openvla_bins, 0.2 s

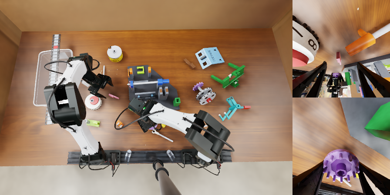R 26 134 870, 5 35 94, 84 -52 14, 72. L -209 -35 900, 41 43 80, 47 -86 22, 73. Camera 894, -1 -30 -95

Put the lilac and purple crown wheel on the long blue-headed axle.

129 115 110 129 108 145 79 135 129 117 146 138 147 219
